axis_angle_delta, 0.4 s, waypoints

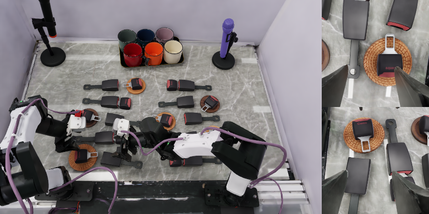R 151 133 101, 3 94 -34, 100 -3 0, 69. L 173 270 98, 8 -71 -70, -99 -15 4, 70. Camera -165 12 963, 49 -4 -87, 2 -100 6

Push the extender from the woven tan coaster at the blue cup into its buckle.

right position: -2.2 0.6 -1.3; rotation: 0.79 -0.03 -0.61 6.4; gripper: 6.9
left position: -3.5 1.1 -1.1; rotation: 0.78 0.58 -0.24 2.9; gripper: 6.8
